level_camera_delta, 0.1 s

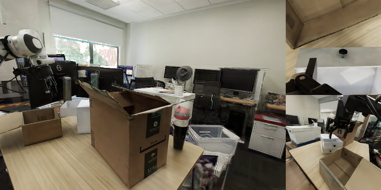R -504 198 777, 25 97 7, -27 -1 96, 88. Camera 410, 1 21 98, 100 -5 0

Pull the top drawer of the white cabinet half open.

R502500495499500499499
